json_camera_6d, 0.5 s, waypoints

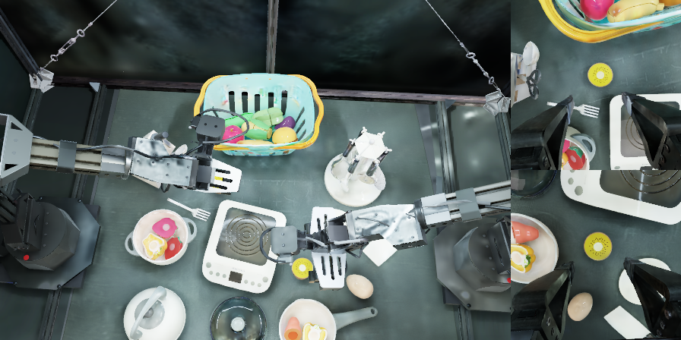R 112 185 944, -26 41 88, -3 -91 42, 58. L -97 20 992, 8 5 100, 98 19 -9, 59. Camera 1020, 0 -41 -91
{"right": {"position": [0.112, 0.185, 0.944], "rotation": [-0.966, -0.081, -0.246, -0.030, -0.909, 0.416], "gripper": 0.058}, "left": {"position": [-0.097, 0.020, 0.992], "rotation": [0.197, -0.980, 0.033, 0.977, 0.194, -0.089], "gripper": 0.059}}

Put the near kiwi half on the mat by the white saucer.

{"right": {"position": [0.107, 0.181, 0.932], "rotation": [-0.959, -0.088, -0.268, -0.033, -0.908, 0.417], "gripper": 0.058}, "left": {"position": [-0.098, 0.020, 0.992], "rotation": [0.198, -0.980, 0.032, 0.977, 0.194, -0.090], "gripper": 0.059}}
